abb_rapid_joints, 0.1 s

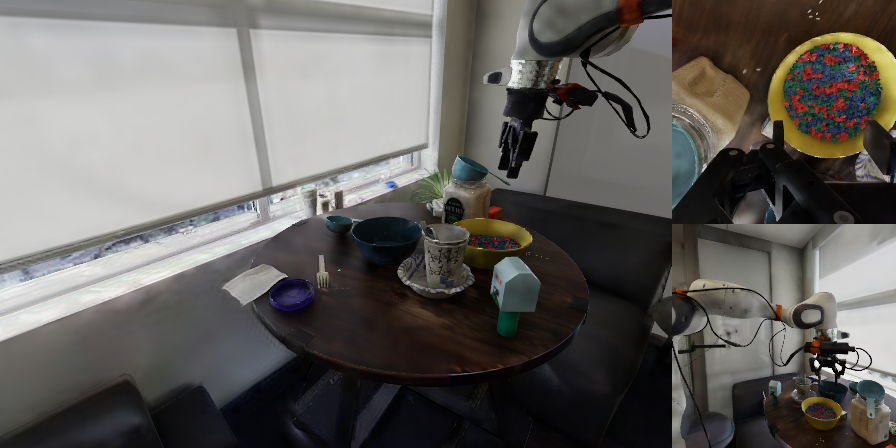R joints 1 -1 -16 -102 3 107 -51, 566 -141 203, 10 3 -99, -59 81 -3, 62. Camera 307 623 401, 68 -62 -39, -69 -72 -6
MoveAbsJ [1.5,-0.6,-16.4,-102.0,2.8,106.7,-50.8], vmax, fine, tool0;
g_MoveTo 61.8;

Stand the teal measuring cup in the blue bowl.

MoveAbsJ [-3.9,12.4,-19.5,-83.6,8.7,99.2,-58.6], vmax, fine, tool0;
g_MoveTo 62.0;
